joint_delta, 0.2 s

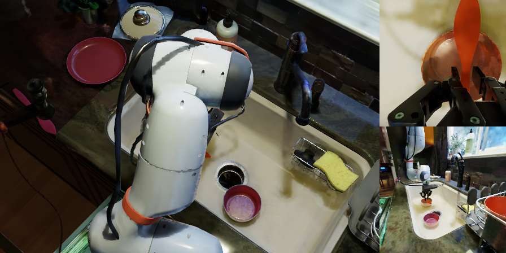R joints 25 38 6 -139 -20 178 -55, 366 266 -153, 0 6 -100, -97 -24 -1, 25. Camera -112 -182 1098, 38 32 -87, 65 -76 0

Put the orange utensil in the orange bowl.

R500500500500500500500525
